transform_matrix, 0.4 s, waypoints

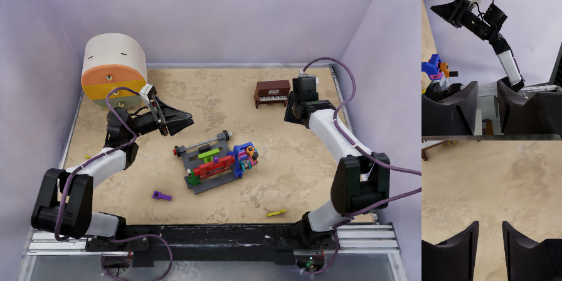R 391 -295 141, 61 -20 -76, -25 -97 5, 31. L 294 74 286, 38 -92 9, -2 9 100, 25. Camera -162 13 966, 49 -1 -87, -1 -100 0
right matrix: 0.749 -0.247 0.615 0.391 -0.158 -0.968 -0.197 -0.295 0.644 0.051 -0.764 0.141; gripper: 0.031
left matrix: 0.923 -0.023 0.385 0.294 0.385 0.086 -0.919 0.074 -0.012 0.996 0.088 0.286; gripper: 0.025

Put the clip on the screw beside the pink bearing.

right matrix: 0.605 -0.392 0.693 0.539 -0.258 -0.920 -0.295 -0.384 0.754 0.000 -0.657 0.063
left matrix: 0.922 -0.025 0.385 0.294 0.386 0.087 -0.918 0.074 -0.011 0.996 0.090 0.286; gripper: 0.026
